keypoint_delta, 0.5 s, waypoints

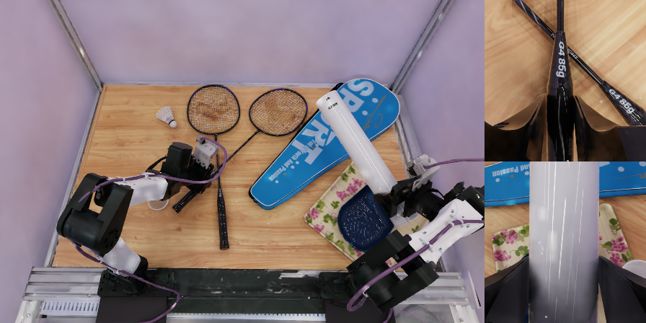R 387 781 366, -46 42 78, 86 1 51, 64. L -113 952 483, 50 70 51, 76 -7 -65, 26. Camera 982, 0 86 50, 100 -1 0

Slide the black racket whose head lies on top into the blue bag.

R500500500518500511482500489 L500496508483502514522499482
